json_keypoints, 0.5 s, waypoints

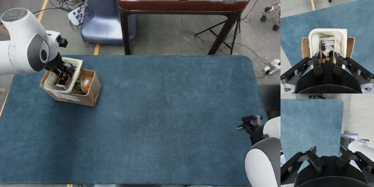R 313 -358 321, 1 -1 -100, -100 -3 -1, 85. L 622 321 199, 0 0 -100, -18 -98 0, 54. Camera 248 -31 867, 39 0 -92, 2 -100 0
{"right": {"points": [311.1, -357.2, 440.6, 364.9, -356.7, 321.2, 260.1, -360.0, 320.0]}, "left": {"points": [622.7, 320.9, 319.4, 615.8, 284.8, 199.3, 629.1, 357.7, 199.5]}}

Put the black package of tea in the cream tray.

{"right": {"points": [311.1, -356.9, 440.5, 364.9, -356.4, 321.0, 260.0, -359.8, 319.9]}, "left": {"points": [604.1, 319.2, 405.2, 597.0, 283.0, 285.1, 610.2, 355.9, 285.2]}}
